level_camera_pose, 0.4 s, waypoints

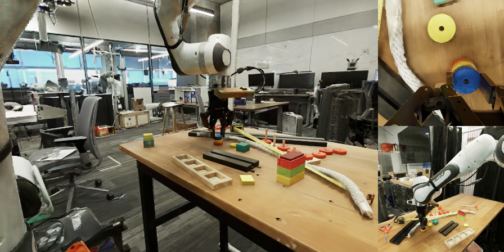R 103 191 754, 0 100 0, -90 0 -43, 36. Camera 227, -1 20 98, 100 3 0
R526548439500600500410500457036

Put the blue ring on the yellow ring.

R526548438500600500409500458000
